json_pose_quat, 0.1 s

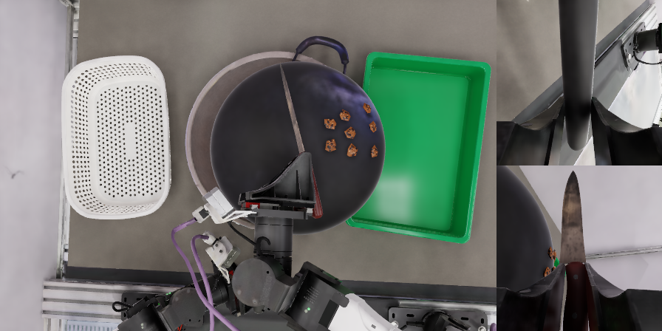R 334 -4 280, 99 -2 -12, 10 -32 94, 23. L 91 64 85, 30 -83 -47, -39 -56 73, 28. Camera 301 3 857, 4 12 -99, 2 -99 -12
{"right": {"position": [0.334, -0.004, 0.280], "rotation": [0.393, 0.612, 0.428, 0.536], "gripper": 0.023}, "left": {"position": [0.091, 0.064, 0.085], "rotation": [0.457, 0.852, -0.102, 0.232], "gripper": 0.028}}

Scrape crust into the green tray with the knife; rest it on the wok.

{"right": {"position": [0.317, -0.013, 0.295], "rotation": [0.482, 0.533, 0.473, 0.510], "gripper": 0.000}, "left": {"rotation": [0.458, 0.852, -0.101, 0.232], "gripper": 0.000}}
